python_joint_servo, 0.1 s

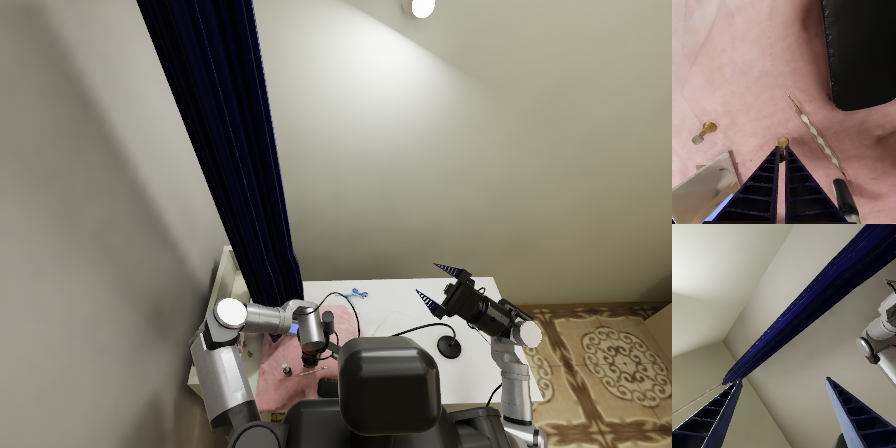R joints -12 -34 -25 -105 -141 65 -22, 383 -204 437, 44 81 38, -55 58 -60, 84. L joints 82 170 73 -106 84 52 121, 341 117 31, 2 -5 -100, -92 38 -4, 8. Camera -96 56 1184, 68 -2 -73, -5 -100 -1
right.servo_j([-0.212, -0.591, -0.428, -1.832, -2.455, 1.135, -0.380])
right.gripper.move(0.084)
left.servo_j([1.426, 2.965, 1.267, -1.854, 1.474, 0.912, 2.117])
left.gripper.move(0.008)

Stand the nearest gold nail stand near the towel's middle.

right.gripper.move(0.085)
left.servo_j([1.433, 2.972, 1.266, -1.844, 1.468, 0.907, 2.119])
left.gripper.move(0.002)
